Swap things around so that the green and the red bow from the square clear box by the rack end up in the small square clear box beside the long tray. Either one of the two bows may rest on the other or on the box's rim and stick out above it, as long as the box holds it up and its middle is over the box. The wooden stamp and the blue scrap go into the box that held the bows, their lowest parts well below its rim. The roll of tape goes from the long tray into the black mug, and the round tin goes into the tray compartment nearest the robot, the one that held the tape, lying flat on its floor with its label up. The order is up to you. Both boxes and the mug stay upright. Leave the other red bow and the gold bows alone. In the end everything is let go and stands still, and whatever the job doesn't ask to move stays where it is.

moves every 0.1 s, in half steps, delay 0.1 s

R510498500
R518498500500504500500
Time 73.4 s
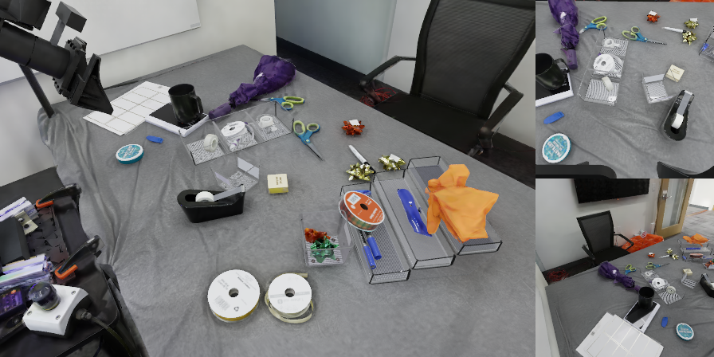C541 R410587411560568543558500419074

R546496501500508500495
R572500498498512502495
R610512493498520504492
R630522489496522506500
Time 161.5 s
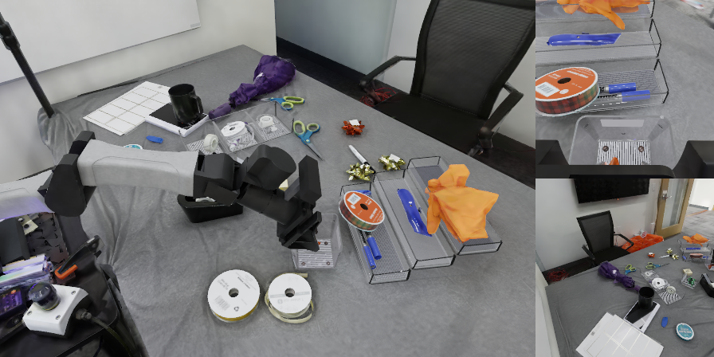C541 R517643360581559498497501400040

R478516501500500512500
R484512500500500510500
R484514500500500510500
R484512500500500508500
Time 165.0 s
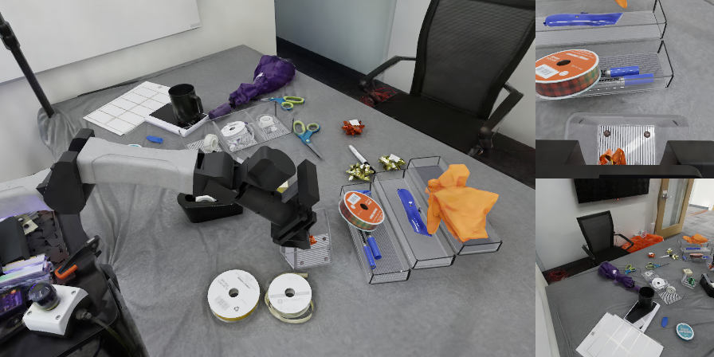C541 R513647362575566498497501400024

R512480494498500492495
R512480494498500492493
R510478492498500494494
R510478494500500494493
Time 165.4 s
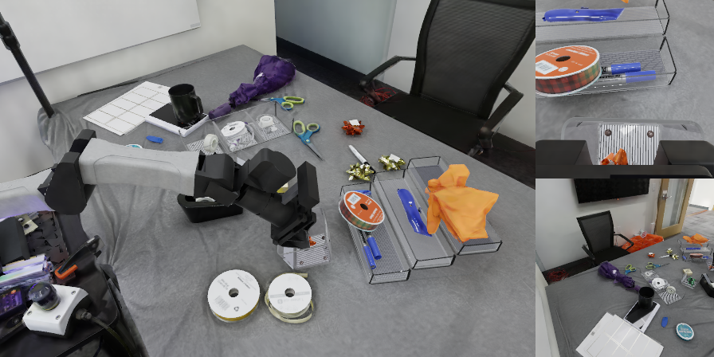C541 R513648362575566498497501400015

R510478498500500494495
R510478498500500494495
R508480498500500494495
R508480498500500494507
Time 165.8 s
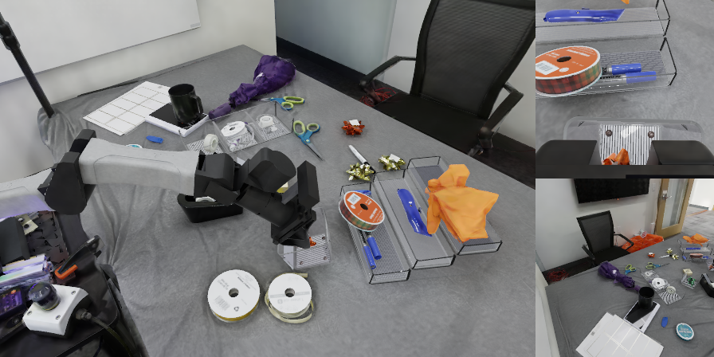C541 R513648362575566498497501400010

R508482498
R508482498
R508484498
R508484498
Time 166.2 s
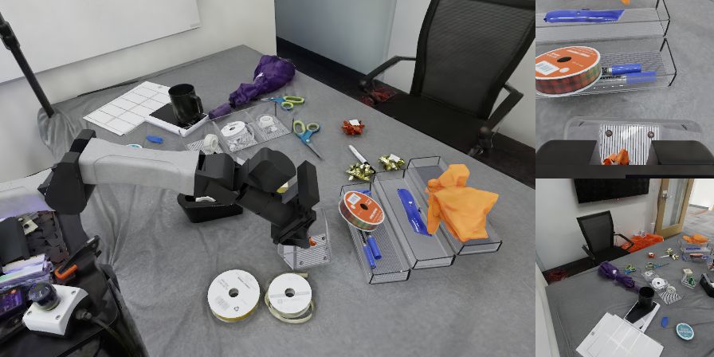C541 R513648362575566498497501400010

R508484498
R506484498
R506484498
R504486498
R502490498
R500492498
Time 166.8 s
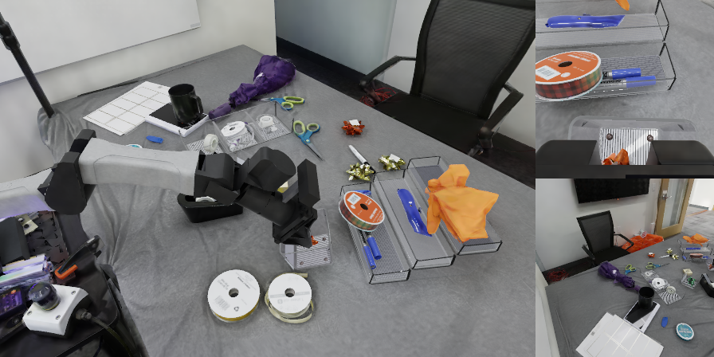C541 R514647362577564498497501400010

R498492500
R498494500
R498494498
R498492500
R500490500
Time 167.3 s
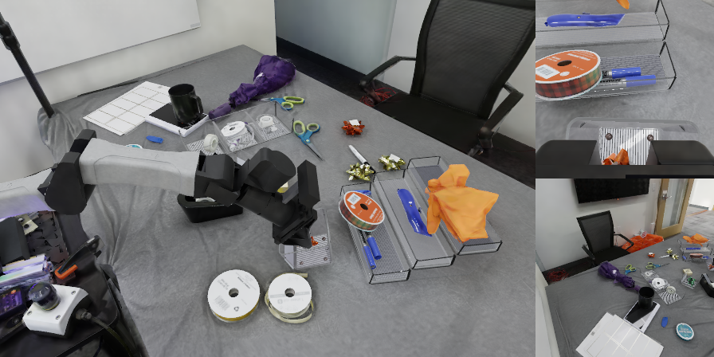C541 R514647362577564498497501400010

R500490500
R500490500
R500490500
R500492500
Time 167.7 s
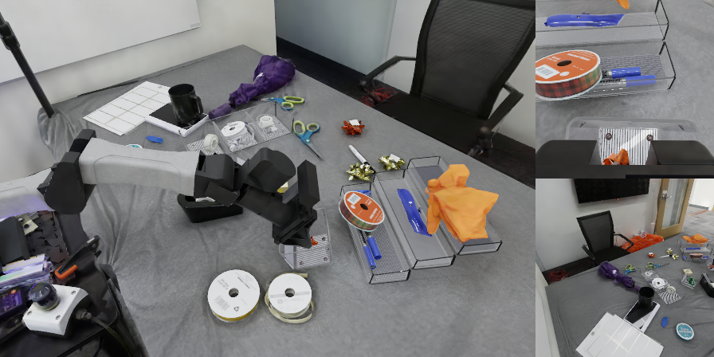C541 R514647362577564498497501400010

R500494500
hold
hold
hold
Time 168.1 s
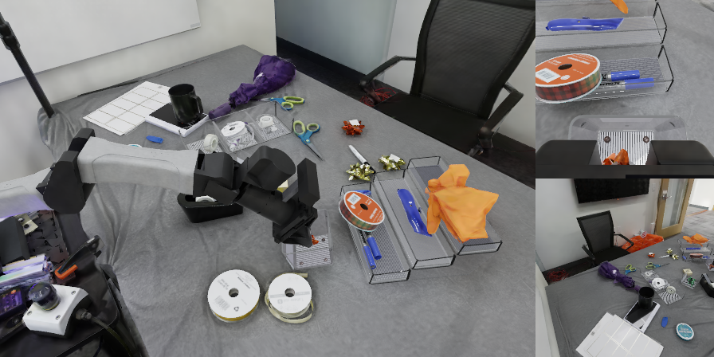C541 R514646362577564498497501400010

R504496502500500498500
R508492502500500496500
R516486502500500492500
R522478503500500486500
R524482503500500486500
R520496502500500488500
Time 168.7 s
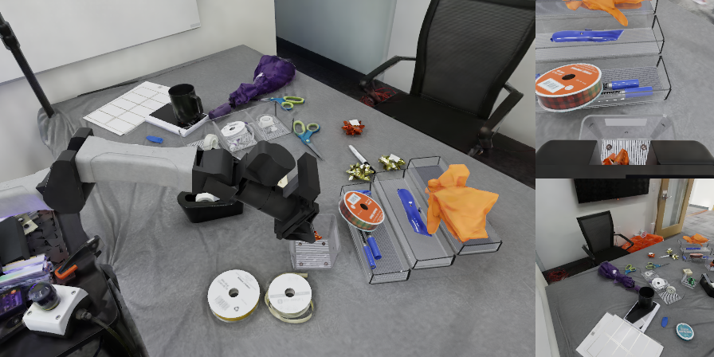C541 R516643362579561498497501400010

R516498502500500490500
R516500502500500492500
R512502502500500494500
R512500502500500494500
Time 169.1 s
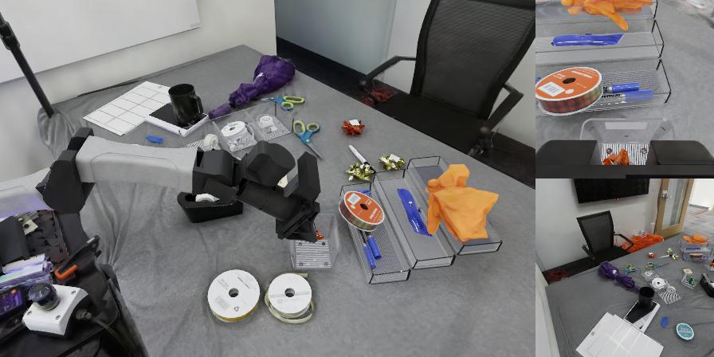C541 R517642362581559498497501400010

R510506502
R508506502
R508506502
R508508502
R506510502
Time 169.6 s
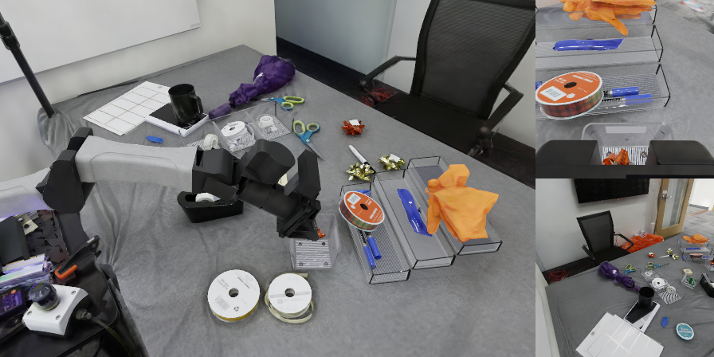C541 R517641362582558498497501400010

R502512502
R502514502
R498522502
R496522502
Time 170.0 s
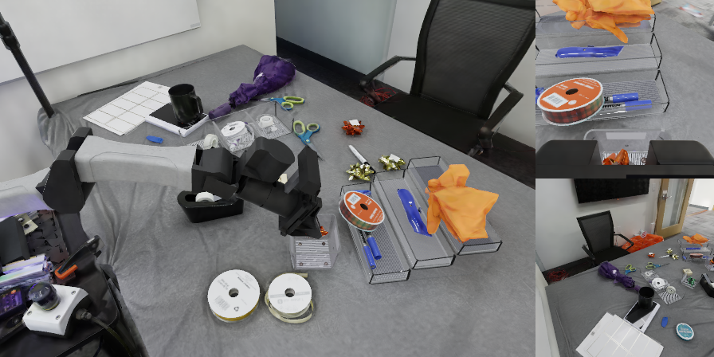C541 R519639362583556498497501400010

R494526500
R494524500
R494520502
R496512502
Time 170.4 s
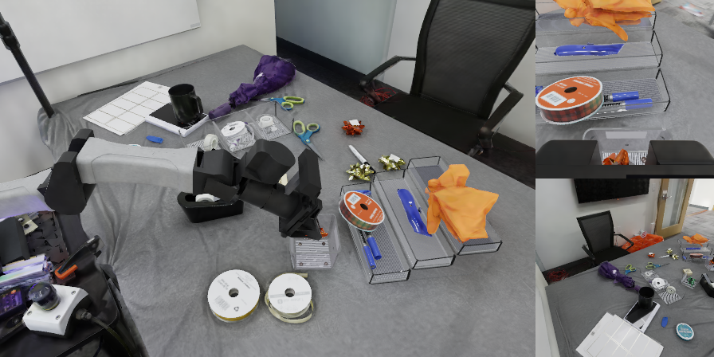C541 R519641362583556498497501400010

R496504500
R496502500
R496502502
R504446502500500492500
R510388500500500482500
R514342500501500474500
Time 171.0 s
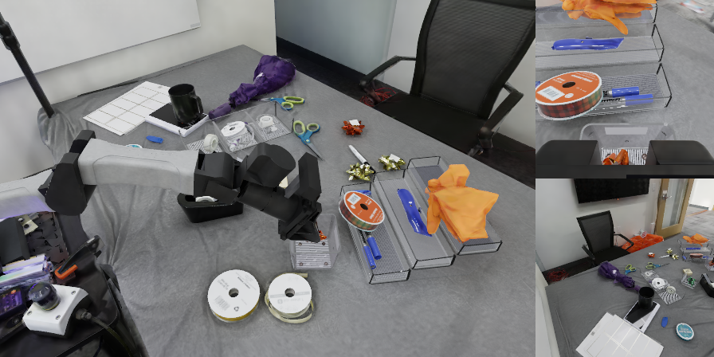C541 R518643362582558498497501400010

R518290500501500466500
R518236502501500456500
R510206502499498450500
R485218530497488458500
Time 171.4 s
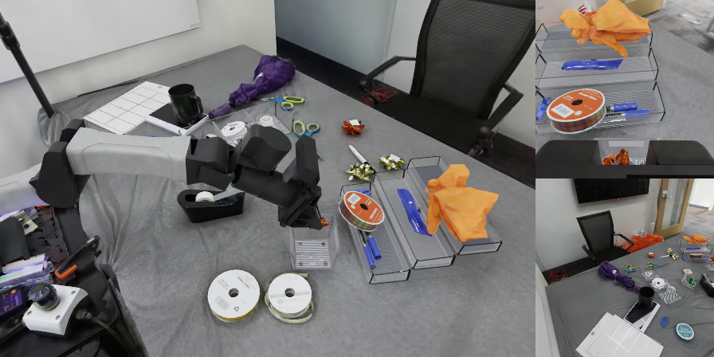C541 R519628362586551498497501400010

R461246555495478468500
R432326590490464488500
R411400628486450506500
R388462647484440518500
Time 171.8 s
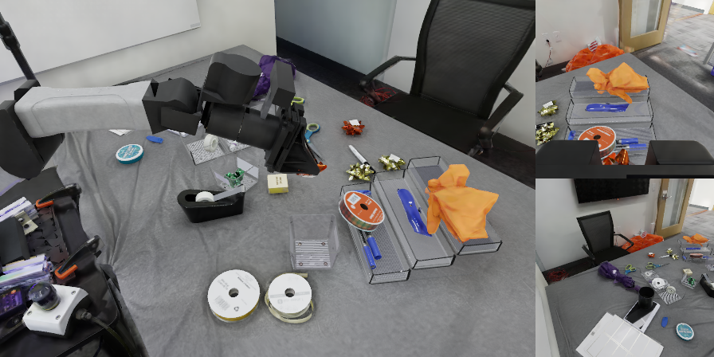C541 R515597367592540504504499400010

R374490649483436524500
R357498629483438526500
R351482609485440522500
R350476592488442518500
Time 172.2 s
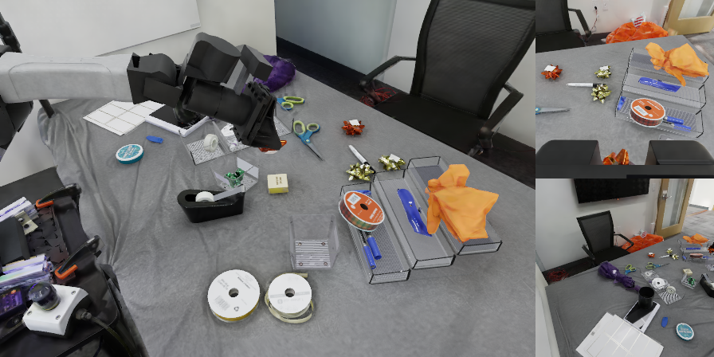C541 R497602390579555526534495406010

R352476583490444514500
R360486571494448512500
R371498561494454514500
R391504545496462512500
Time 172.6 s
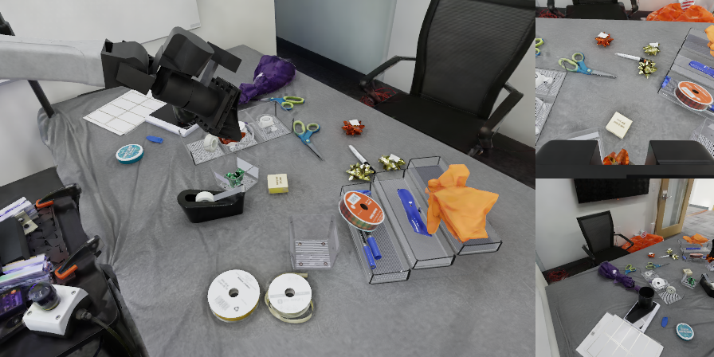C541 R476605402564565542557496418010

R407506534496468512500
R429514522498476512500
R446520517498480512500
R462504511500486506500
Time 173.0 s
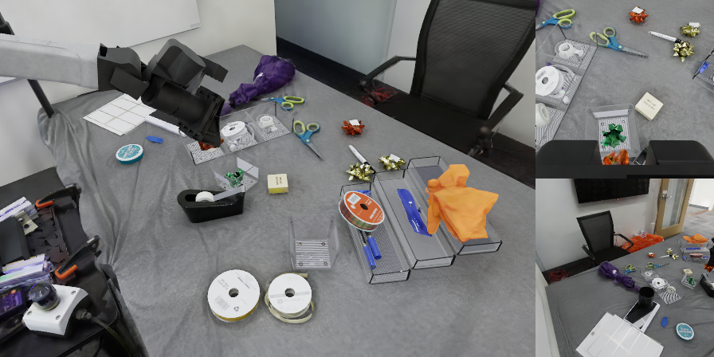C541 R465613407551571548568500426010

R472492507500490502500
R478486507502492500500
R480482508502492500500
R480482508502494500500
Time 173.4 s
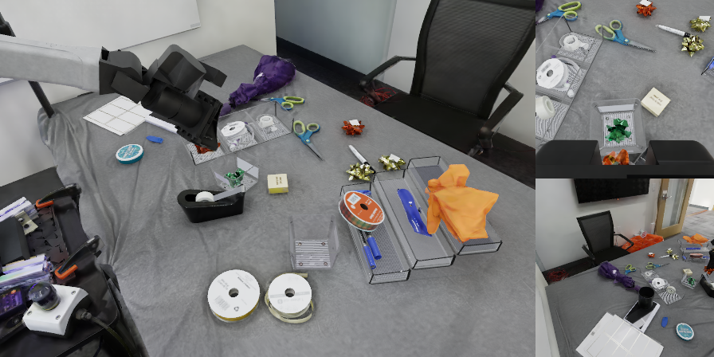C541 R463615407549572549569502428009

R482480506502494500500
R484480504
R488478504
R492478502
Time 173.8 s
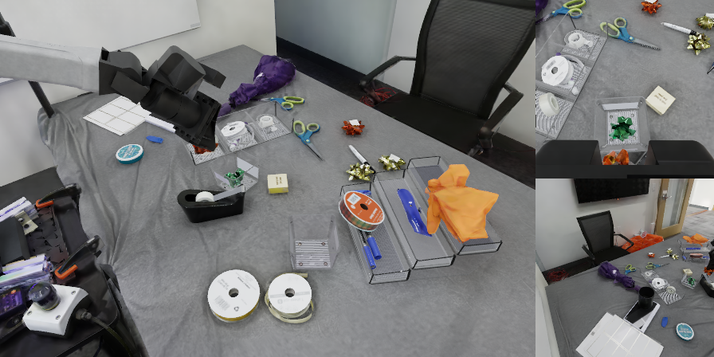C541 R462615408547573550571503429009

R498482500
R500492500
hold
R502506498
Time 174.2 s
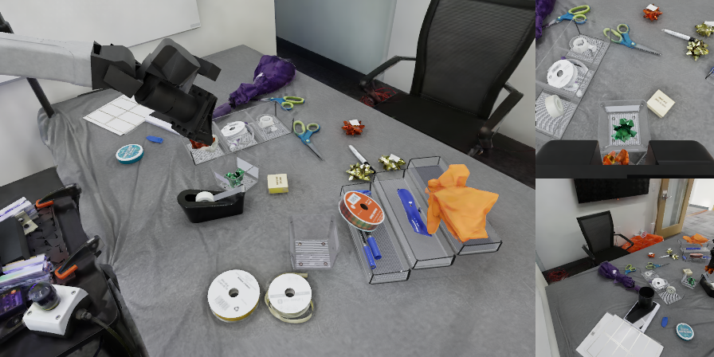C541 R461612408548572551572502430009

R502504498
R502504500
R502504498
R502504498
R502504500
R502504500
R502504500
R502504500
R510506506
R516508512
R535516531500500498500
R555524549502500496500
R565540564
R566552568504502498500
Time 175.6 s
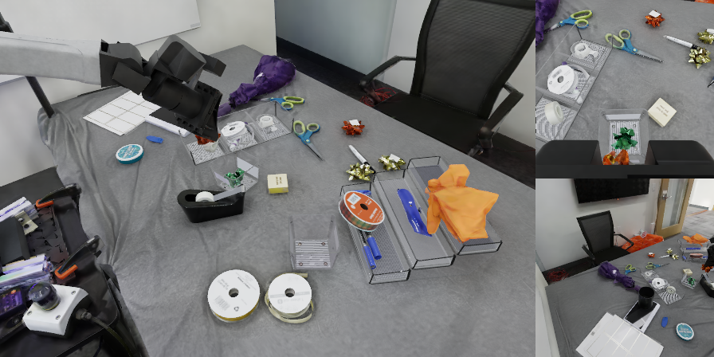C541 R464612413547571553573502432009

R561546557504504496500
R557554547504506494500
R555558539504506492500
R553550531504506490500
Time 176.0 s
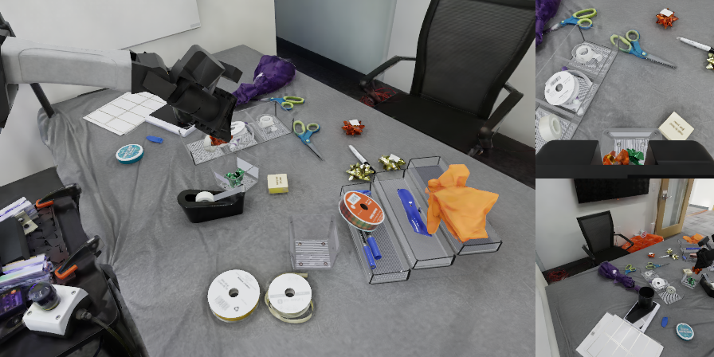C541 R469620422545571554575504434009

R544554521504506492500
R536550513502506492500
R532546509502506490500
R524546507502506494500
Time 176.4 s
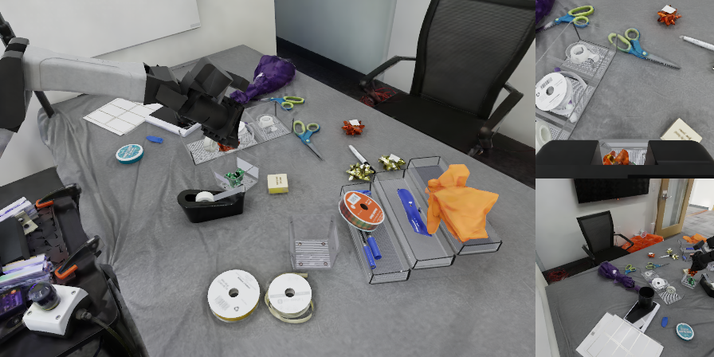C541 R473626425546569555575503433009

R516558502500506498500
R512560502
R510562502
R510560502
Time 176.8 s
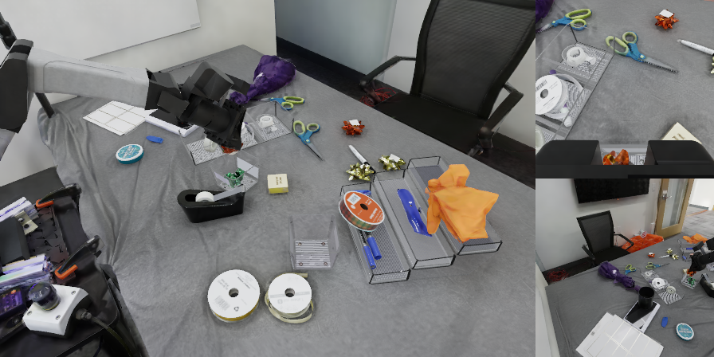C541 R474628425548568556574502433009

R510554502
R510552500
R508552500
R508554500
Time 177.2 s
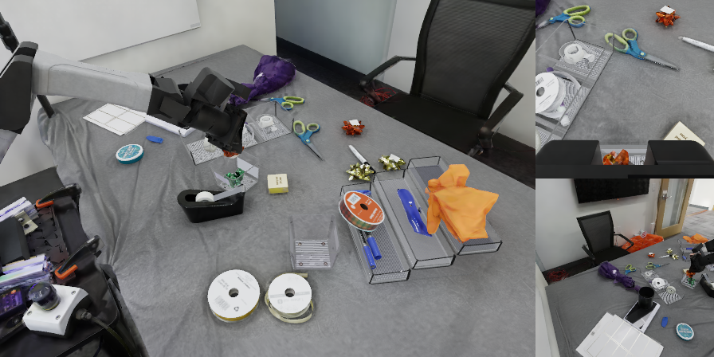C541 R474631425548568556574502433009

R506552500
R506548500500506502500
R506544498500506502537
R506540500500506502537
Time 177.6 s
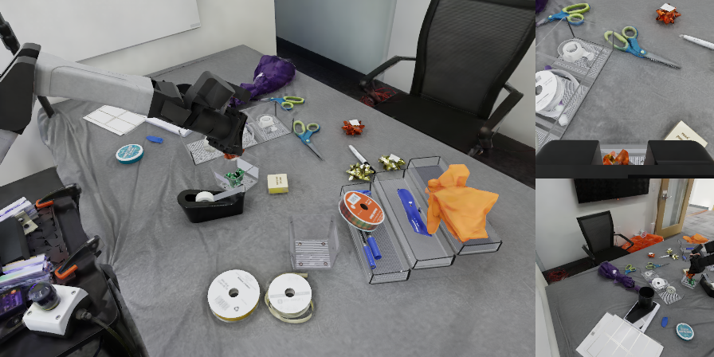C541 R474633425548568556574502433015

R508536500498506502525
R508538498
R504534498
R502522498
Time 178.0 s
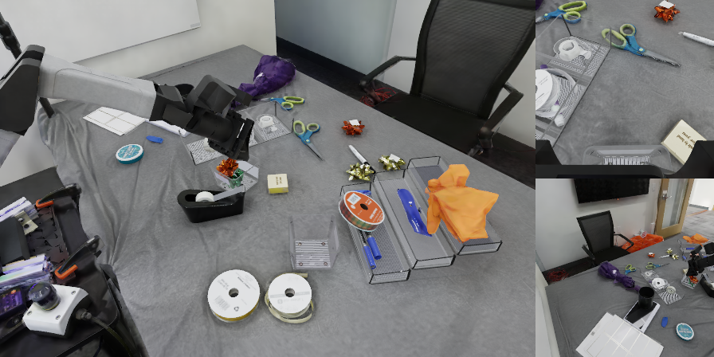C541 R475636425549568555573502432046

R502506500
R504496502
R502494502
hold
